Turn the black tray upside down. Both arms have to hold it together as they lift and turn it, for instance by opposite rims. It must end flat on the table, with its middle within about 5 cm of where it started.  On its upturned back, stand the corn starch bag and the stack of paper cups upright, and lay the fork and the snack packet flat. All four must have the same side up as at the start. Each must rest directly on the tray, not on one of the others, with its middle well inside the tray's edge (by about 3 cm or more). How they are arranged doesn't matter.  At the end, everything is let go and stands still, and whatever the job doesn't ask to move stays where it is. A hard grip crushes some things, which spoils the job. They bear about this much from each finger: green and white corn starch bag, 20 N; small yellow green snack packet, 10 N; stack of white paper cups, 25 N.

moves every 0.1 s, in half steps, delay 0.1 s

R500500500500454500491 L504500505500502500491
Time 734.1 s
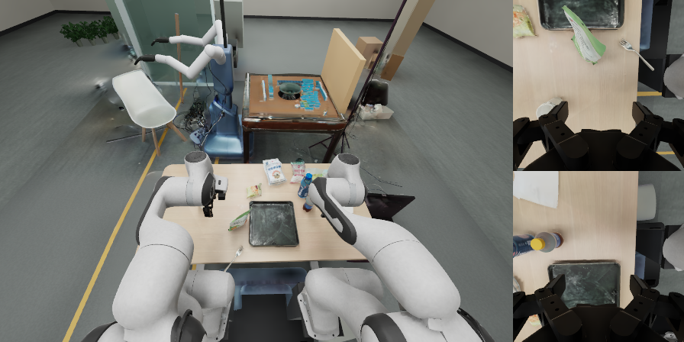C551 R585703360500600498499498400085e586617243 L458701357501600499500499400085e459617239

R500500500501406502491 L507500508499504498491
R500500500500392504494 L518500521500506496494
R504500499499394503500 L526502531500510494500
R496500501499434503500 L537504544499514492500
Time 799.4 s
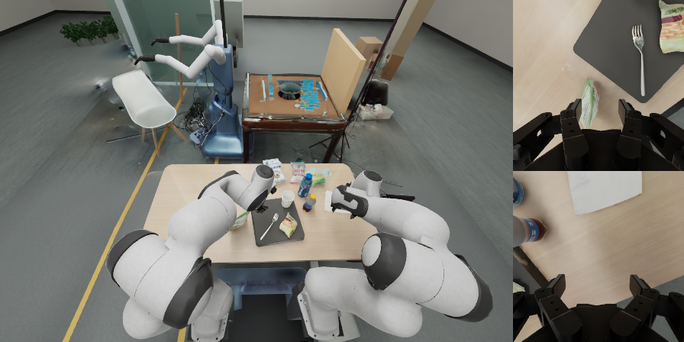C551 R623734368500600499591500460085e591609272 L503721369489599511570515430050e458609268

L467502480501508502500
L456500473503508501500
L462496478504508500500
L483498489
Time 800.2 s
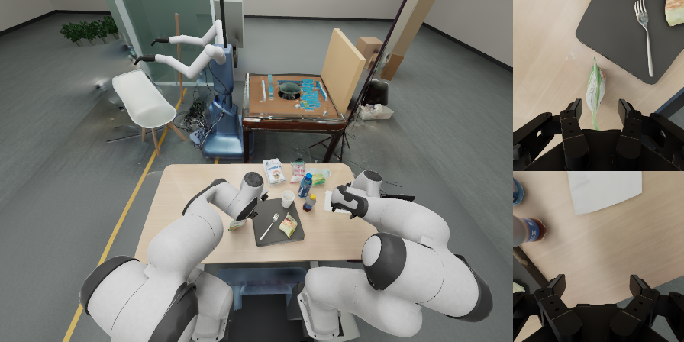C551 R623734368500600499591500460085e591609272 L494721363488598514563518425050e453610257

L486500492
L486500492
L486500492500504500500
L488500496
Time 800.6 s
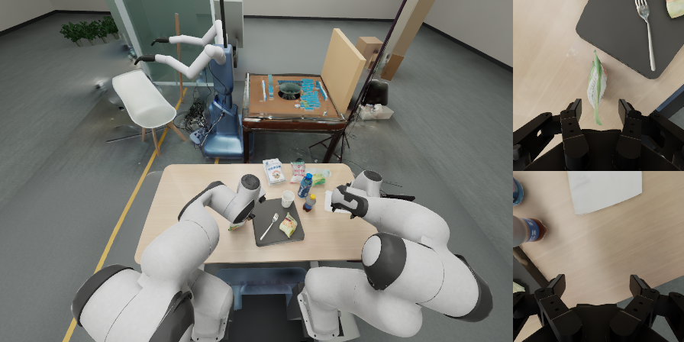C551 R623734368500600499591500460085e591609272 L491721361488598515561519423050e452611254

L493500498
hold
hold
hold
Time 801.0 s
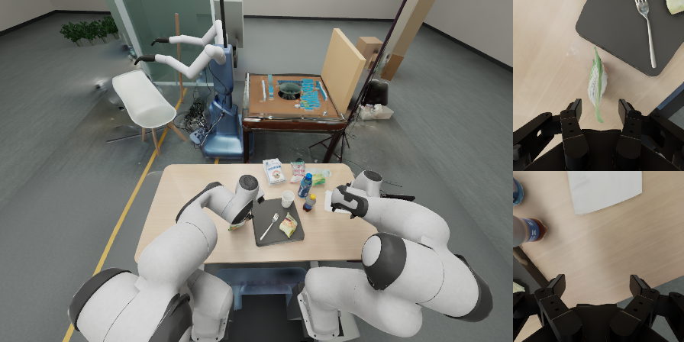C551 R623734368500600499591500460085e591609272 L490721361488598515561519423050e452611255

L499528509500498500500
L497556516500496500500
L495572517
L495564515502496499500
L495540508
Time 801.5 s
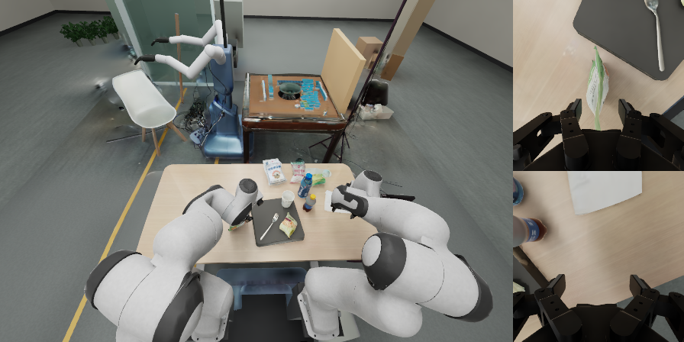C551 R623734368500600499591500460085e591609272 L489733364488598514563518425050e456609263

L496532506
L501516502
L501506502
L500498500501500502465
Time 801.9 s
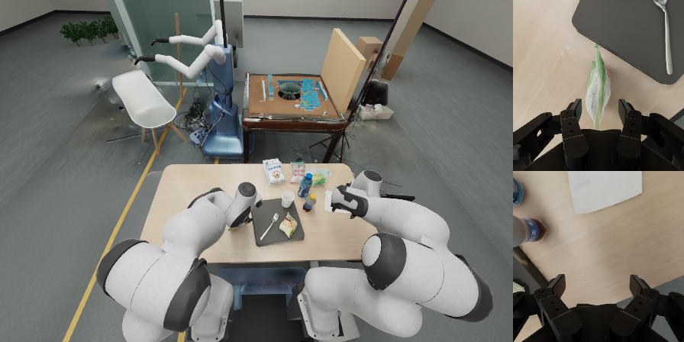C551 R623734368500600499591500460085e591609272 L489737364488598514563519425050e458609267

L500498500501500502465
L500500500500500500469
L500500500500500500477
L500500500500500500486
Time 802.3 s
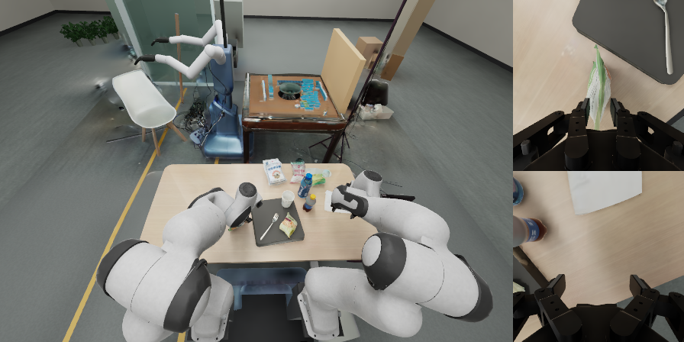C551 R623734368500600499591500460085e591609272 L489737364488598515563519425020e458609267

L500500500500500500495
hold
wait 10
L500482500
L500466500
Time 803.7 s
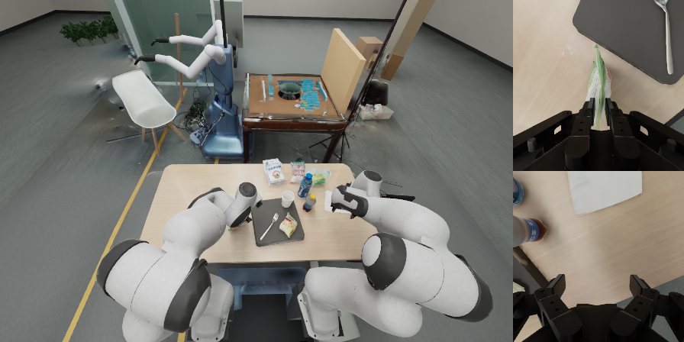C551 R623734368500600499591500460085e591609272 L489737364488598515563519425015e457609265

L502438499
L502428499
L502426499
L500432500
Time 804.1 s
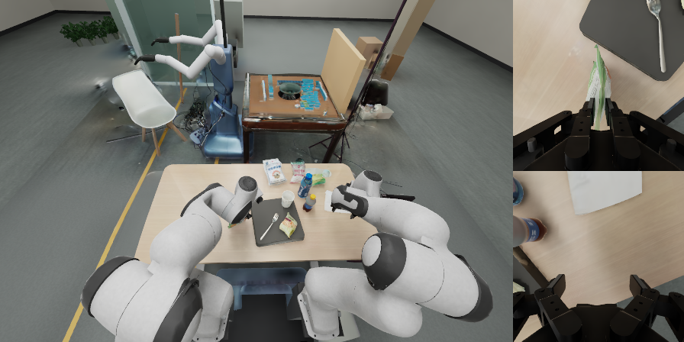C551 R623734368500600499591500460085e591609272 L489723364488598515563520425015e455610258

L502464499
L500490500
L500506500
hold
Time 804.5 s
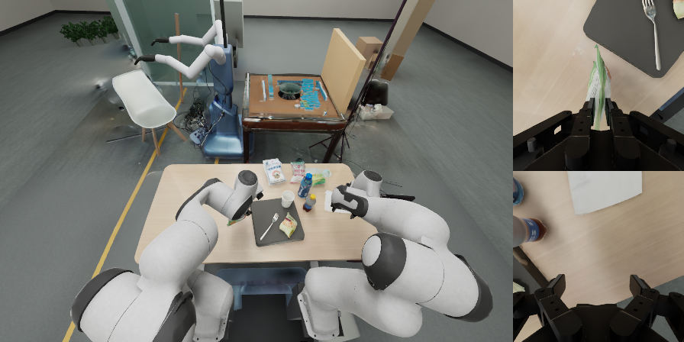C551 R623734368500600499591500460085e591609272 L489719364488598514563519425015e453611254

L501496504
hold
hold
hold
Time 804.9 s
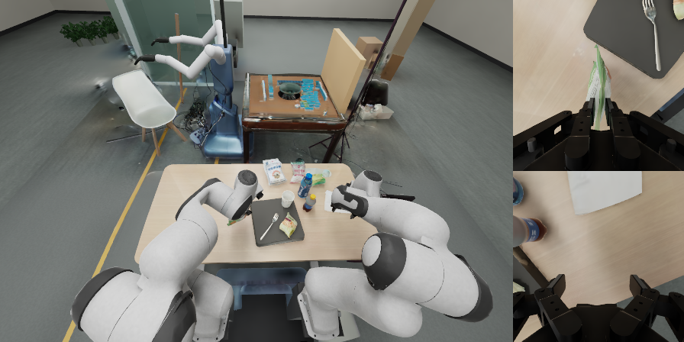C551 R623734368500600499591500460085e591609272 L489718364488598515563519425015e453611255

hold
L526492512500494500500
L551482524500490500500
L546486520498494501500
L542490521498492501500
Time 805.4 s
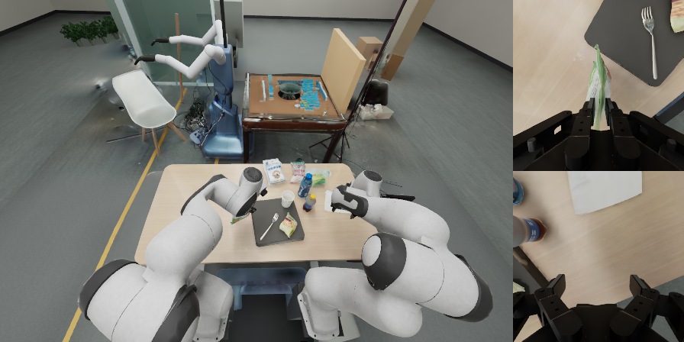C551 R623734368500600499591500460085e591609272 L497716368487598514566519427015e455610259

L543492525500488500500
L563488532500488500500
L567496533498488501500
L559500534500488500500
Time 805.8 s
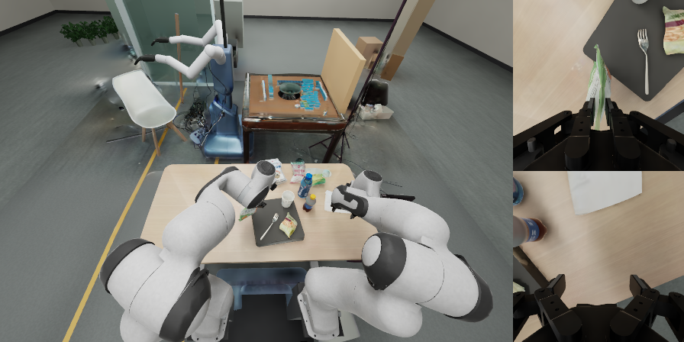C551 R623734368500600499591500460085e591609272 L507714373486598513572519433015e460609269

L557502534500488500500
L559510534501488502500
L558516536499488503500
L555520533500488500500
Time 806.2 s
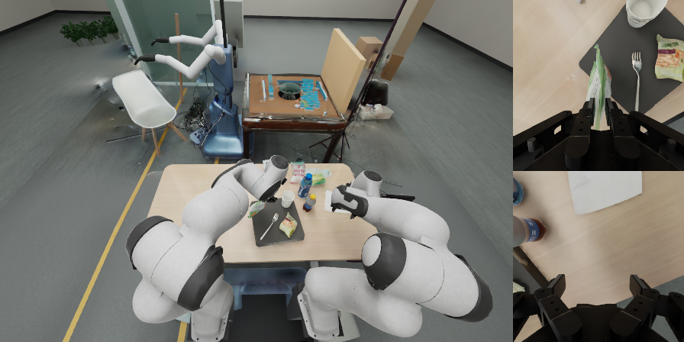C551 R623734368500600499591500460085e591609272 L519716380485598512578519440015e466609280

L530510519500492500500
L516514509500496500500
L513520506501494502500
L521530510
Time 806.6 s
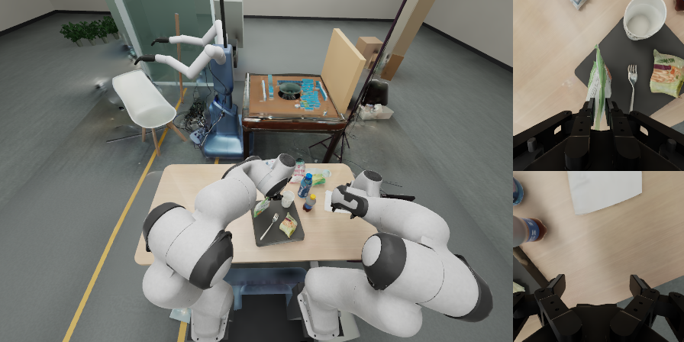C551 R623734368500600499591500460085e591609272 L524720383484598511581519444015e469610288

L519526512500496500500
L509512507
L503508503
L503510501
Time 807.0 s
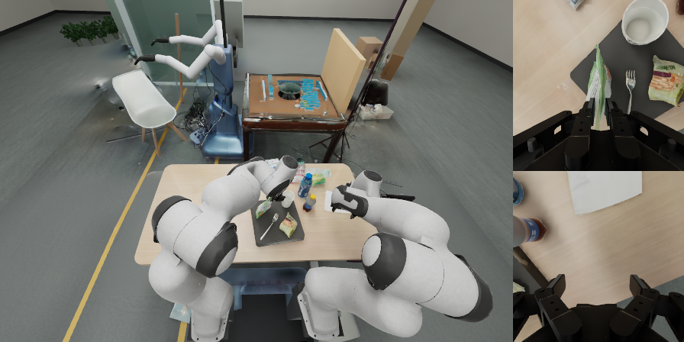C551 R623734368500600499591500460085e591609272 L527724384484598510581519445015e471611293

L503516501
L503516501
L501516502
L500514500
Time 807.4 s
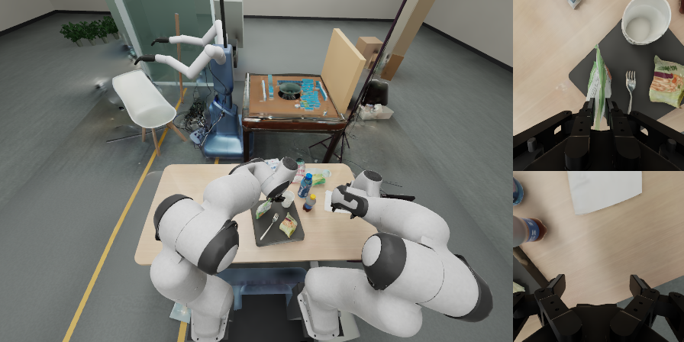C551 R623734368500600499591500460085e591609272 L527727384484598510581519445015e471611294

L500508500
hold
hold
hold
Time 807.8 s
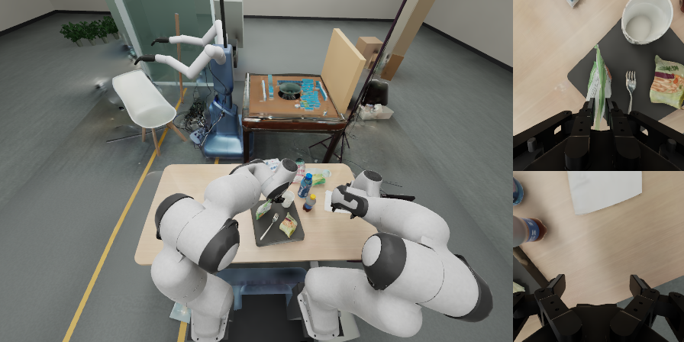C551 R623734368500600499591500460085e591609272 L527728384484598510581519445015e472612295

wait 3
L500500500500500500540
L500500500500500500540
L500500500500500500537
L500500500500500500528
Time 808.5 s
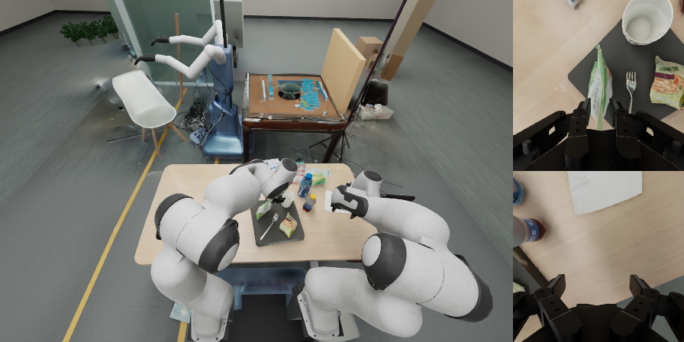C551 R623734368500600499591500460085e591609272 L527728384484598510581519445035e471612294

L500500500500500500520
L500500500500500500512
hold
hold
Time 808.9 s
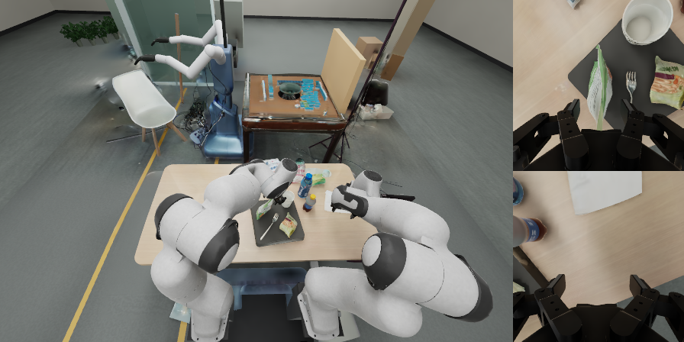C551 R623734368500600499591500460085e591609272 L527728384484598510581519445055e471611294

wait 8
L505468496
L511436494
L505402490497500497500
L494398489496500495500
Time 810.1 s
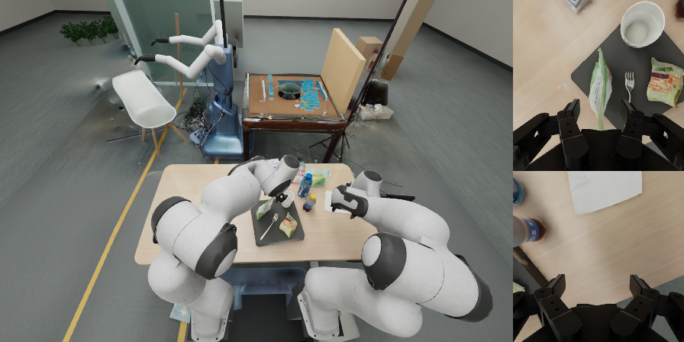C551 R623734368500600499591500460085e591609272 L528716384485598511582519445055e469610289

L461410497489500487500
L437418502485500482500
L425434504484500478500
L432446501489500481500
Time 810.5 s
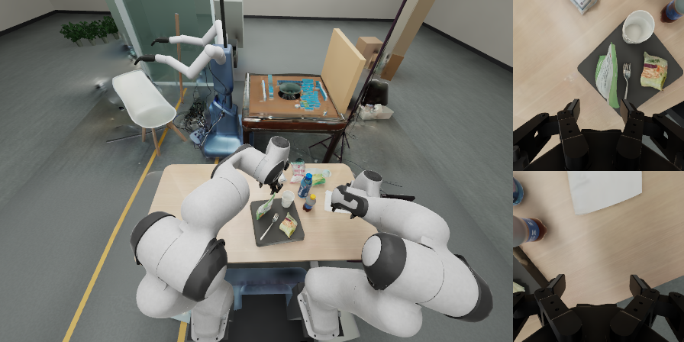C551 R623734368500600499591500460085e591609272 L516698384495600503583506445055e465609280

L471478496492502490500
L495496498
L512506498
L506500500
